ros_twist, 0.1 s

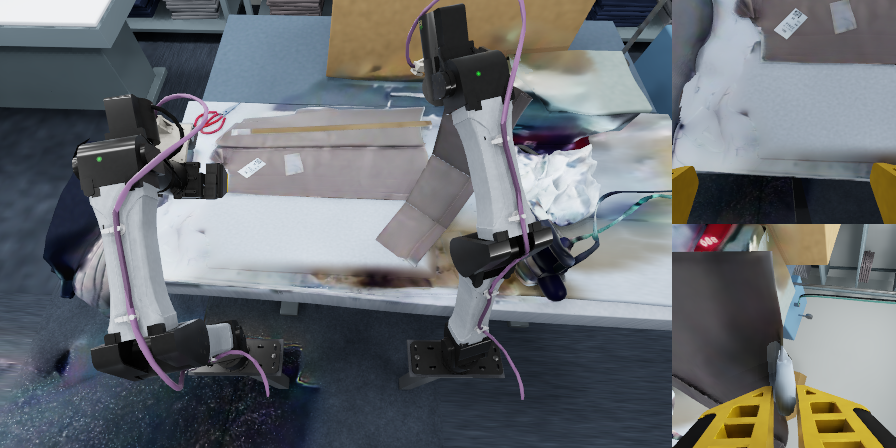R 431 -256 417, 63 -64 -44, 33 -29 90, 8. L 272 294 309, 48 1 -88, -1 -100 -1, 93. Camera -118 7 880, 47 2 -88, 1 -100 -2

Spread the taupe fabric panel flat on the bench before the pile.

right_twist: {linear: {x: -0.004, y: -0.001, z: 0.006}, angular: {x: 0.00, y: 0.00, z: 0.00}}
right_gripper: {position: 0.000}
left_twist: {linear: {x: 0.000, y: 0.000, z: 0.000}, angular: {x: 0.00, y: 0.00, z: 0.00}}
left_gripper: {position: 0.093}
